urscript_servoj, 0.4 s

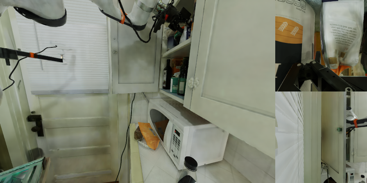R joints -120 -27 110 -72 -7 137 37, 791 24 762, 75 -44 -50, 51 86 0, 71. Camera 218 -274 484, 58 79 -19, 81 -59 3
servoj([-2.1015, -0.4727, 1.9142, -1.2527, -0.1177, 2.3824, 0.6486])
rq_move(40)

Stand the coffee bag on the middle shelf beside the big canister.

servoj([-1.8542, -0.3946, 1.7565, -1.3622, -0.2509, 2.3644, 0.7300])
rq_move(41)
